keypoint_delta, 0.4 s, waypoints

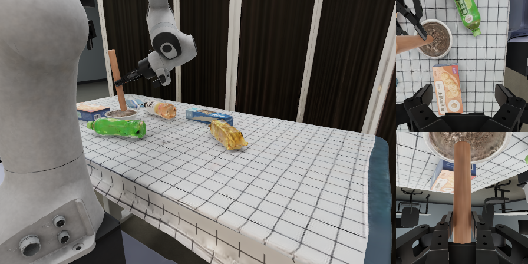R -306 141 958, -90 43 12, -13 2 -99, 25. L -438 15 916, 2 100 -2, -60 0 -80, 85. Camera 310, 0 35 94, 100 0 0

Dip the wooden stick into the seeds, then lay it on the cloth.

R553395411560582473561577523
